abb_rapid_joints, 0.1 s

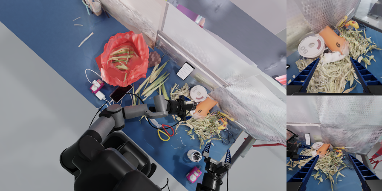R joints 11 -17 -25 -121 112 -47 47, 432 -320 223, 92 26 -28, 27 -96 -2, 102. L joints -44 14 -34 -68 -139 -40 -76, 524 -78 83, 50 -59 -63, -73 -68 5, 102. Camera 261 118 1230, 11 8 -99, 65 -76 1
T_ROB_R: MoveAbsJ [10.8,-16.7,-25.2,-120.8,112.2,-47.5,47.1], vmax, fine, tool0;
T_ROB_R: g_MoveTo 102.2;
T_ROB_L: MoveAbsJ [-43.6,13.7,-33.9,-67.8,-138.9,-40.2,-76.4], vmax, fine, tool0;
T_ROB_L: g_MoveTo 102.2;

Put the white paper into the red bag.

T_ROB_L: MoveAbsJ [-46.1,13.4,-36.5,-64.9,-139.8,-39.1,-76.8], vmax, fine, tool0;
